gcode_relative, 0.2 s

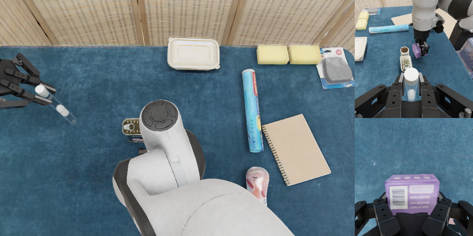R 430 77 74, 0 0 -100, -33 94 0, 65. L 477 356 308, 0 -76 -65, -100 0 0, 21. Camera 253 21 862, 36 4 -93, 15 -99 1

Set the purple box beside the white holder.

T1 G91 G1 X-0.5 Y-8.0 Z-0.5 A0.0 B0.1 C2.7 S65.0
T2 G91 G1 X0.0 Y0.0 Z0.0 A0.0 B0.0 C0.0 S0.2
